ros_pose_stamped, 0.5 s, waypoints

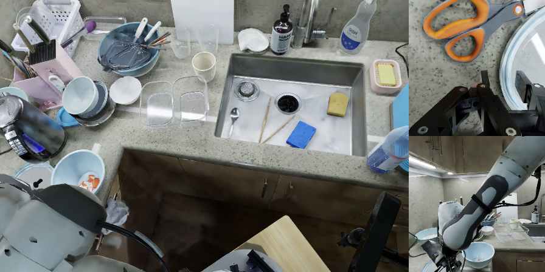R 594 329 35, 10 2 -99, 98 18 10, 38. Camera 50 -117 964, 42 -15 -89, -53 -84 -11
pose: {position: {x: 0.5944, y: 0.3292, z: 0.0346}, orientation: {x: 0.639, y: 0.767, z: 0.042, w: 0.031}}
gripper: {position: 0.0375}

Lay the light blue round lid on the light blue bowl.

pose: {position: {x: 0.6033, y: 0.3328, z: 0.0150}, orientation: {x: 0.638, y: 0.768, z: 0.046, w: 0.037}}
gripper: {position: 0.0373}
